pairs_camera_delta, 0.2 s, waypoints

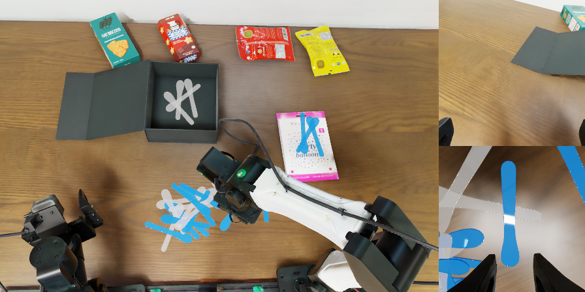R 41 145 871, -5 35 94, 85 50 -14, 28. L -331 121 774, -37 -68 64, 91 -39 12, 90. Camera 924, 7 -34 -94

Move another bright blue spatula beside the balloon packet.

R: position x=-2 y=+5 z=-1 rotation rx=-0.5 ry=-0.3 rz=+0.2 grip=+1 | L: position x=+0 y=+0 z=+0
